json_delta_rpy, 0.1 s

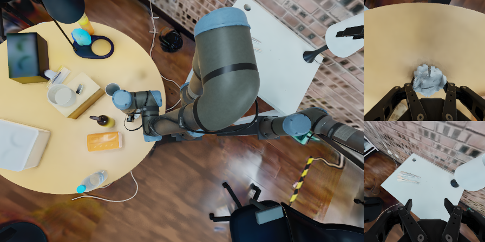R 371 -335 423, 48 0 -88, 0 -100 0, 88. L 93 610 -12, 0 0 -100, -100 9 0, 68. Camera -64 464 880, 12 -16 -98, -1 -99 16

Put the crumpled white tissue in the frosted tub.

{"left": {"grip": 0.71}}
